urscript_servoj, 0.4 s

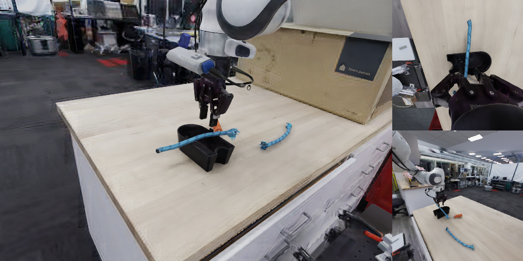R joints -10 9 29 -122 -5 129 115, 531 174 125, 0 0 -100, 100 -7 0, 42. Camera 103 558 390, 69 -56 -47, -59 -80 9
servoj([-0.1723, 0.1572, 0.5013, -2.1370, -0.0927, 2.2597, 1.9985])
rq_move(133)

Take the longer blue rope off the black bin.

servoj([-0.1586, 0.2431, 0.4847, -2.1631, -0.1541, 2.3567, 2.0320])
rq_move(134)
